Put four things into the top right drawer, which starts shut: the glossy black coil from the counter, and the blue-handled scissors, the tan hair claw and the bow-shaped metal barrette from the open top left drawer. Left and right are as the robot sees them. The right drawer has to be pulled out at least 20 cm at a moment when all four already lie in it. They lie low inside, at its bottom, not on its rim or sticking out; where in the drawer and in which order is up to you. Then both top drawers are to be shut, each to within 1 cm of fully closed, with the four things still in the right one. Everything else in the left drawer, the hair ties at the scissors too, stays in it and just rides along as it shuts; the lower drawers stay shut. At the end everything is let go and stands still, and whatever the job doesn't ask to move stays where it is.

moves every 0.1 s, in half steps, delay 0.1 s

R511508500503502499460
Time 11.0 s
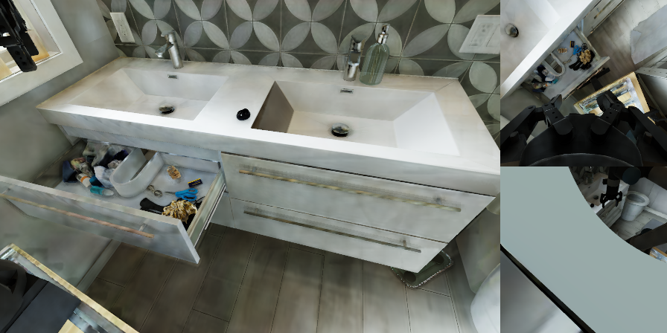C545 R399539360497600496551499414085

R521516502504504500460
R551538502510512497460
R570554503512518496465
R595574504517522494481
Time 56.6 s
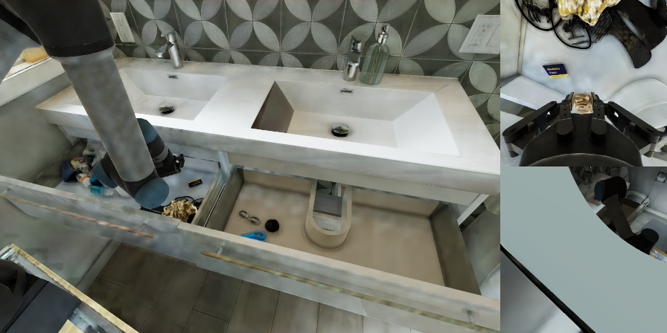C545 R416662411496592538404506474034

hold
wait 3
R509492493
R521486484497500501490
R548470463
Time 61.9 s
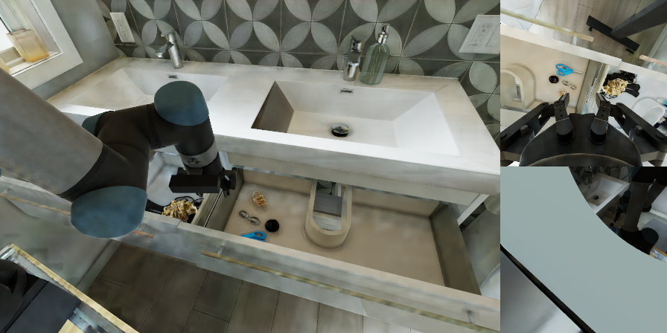C545 R466622347500599516400498508056

R406518409489530500500
R409524412489532500500
R426530429491528501500
R440532443494524500500
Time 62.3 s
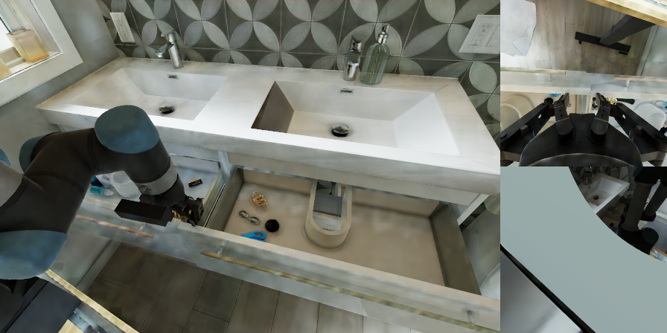C545 R448625330501600509404499527056

R468550473496514499500
R481564488498510499500
R498554510
R500532517
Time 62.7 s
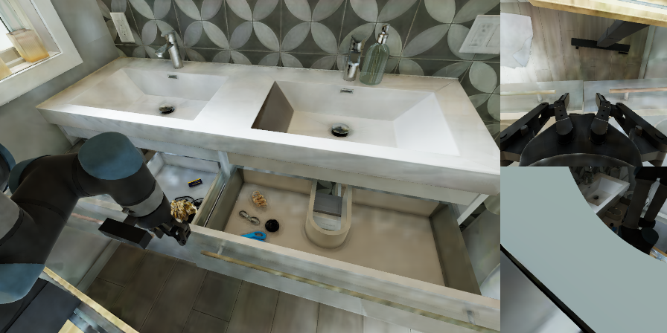C545 R443635325503600507406500535056

R502510516
R500504506
hold
hold
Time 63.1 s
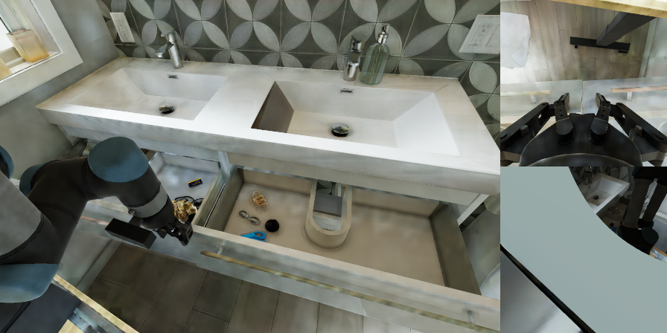C545 R443637328502600507407500536056

R501498503
R503498508
R506498513
R507500515
R507500520503500499500
R508500524
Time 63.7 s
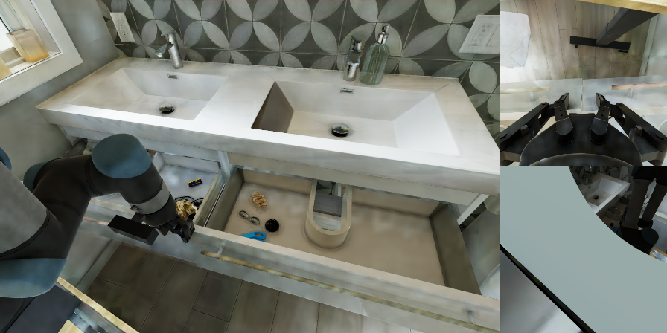C545 R444637330502600507407500536056

R512500535507500498500
R515500544510500497500
R519500557512500496500
R520500565515500495500
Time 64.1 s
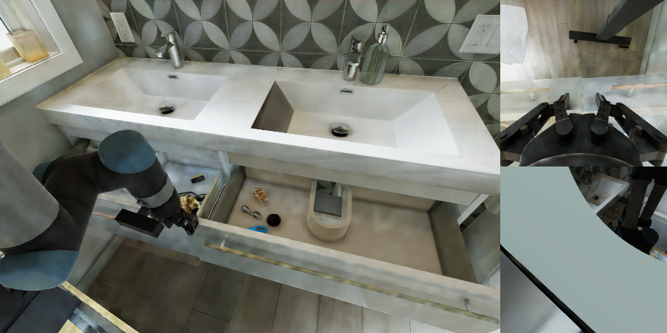C545 R445638336503599511407499536056

R526500578517500494500
R527500585519500495500
R531502593519500495500
R530502595519500495500
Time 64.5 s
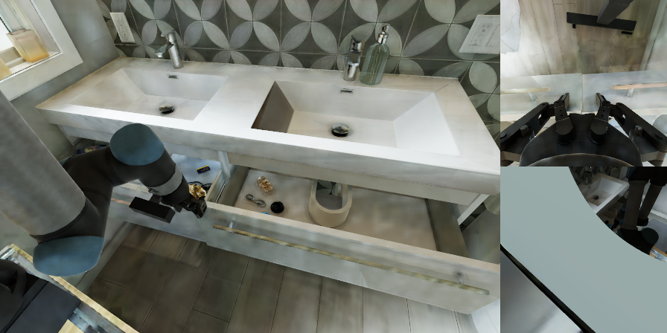C545 R450638349506598520407499536056

R532502596520500493500
R530500595520500493500
R530500595520500493500
R530500595519500495500
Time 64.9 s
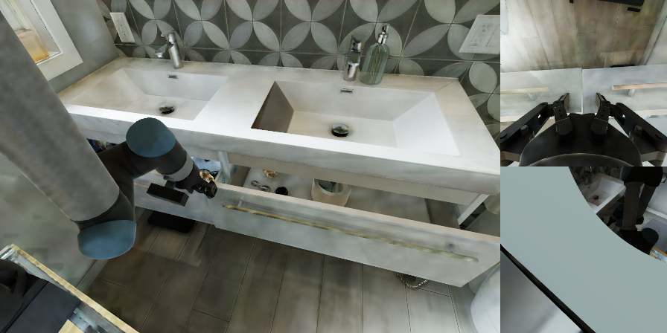C545 R455638366511594532407498536056

R529500592519498495500
R528500590519498495500
R525500580517500494500
R523500573515500495500
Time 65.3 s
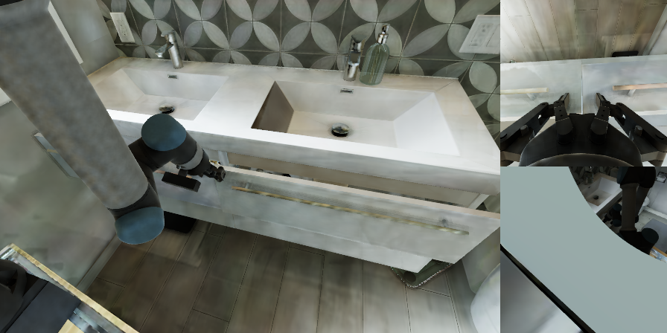C545 R460639382514590542407497536056

R518500558512500496500
R515500551511500498500
R511500538510500497500
R509500531507500498500
